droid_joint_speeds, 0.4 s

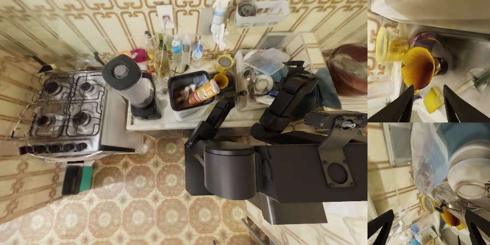R joints -23 -11 -5 -118 -7 -79 76, 449 -230 252, 79 0 -62, -62 -2 -79, 99. L joints 12 -4 -34 92 -37 -29 -44, 448 2 70, 76 -20 -62, -65 -28 -71, 41. Camera 43 313 822, 24 -1 -97, -2 -100 0

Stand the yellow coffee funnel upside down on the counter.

[0.00, 0.00, 0.00, 0.00, 0.00, 0.00, 0.00, 0.01, 0.05, 0.02, 0.04, -0.16, 0.05, -0.01, 0.06, 0.59]
